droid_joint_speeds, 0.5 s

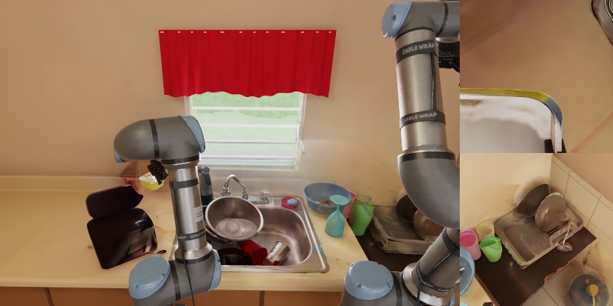R joints -95 -71 -57 -113 71 30, 289 -558 712, 43 -37 -82, -65 -76 0, 87. L joints -67 -109 -97 -51 90 51, 646 438 161, 20 9 -98, -46 -87 -18, 4. Camera -640 66 875, 92 2 -40, 2 -100 0

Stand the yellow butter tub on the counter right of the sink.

[0.00, 0.00, 0.00, 0.00, 0.00, 0.00, 0.00, -0.10, 0.34, -0.16, -0.17, -0.02, 0.08, 1.00]
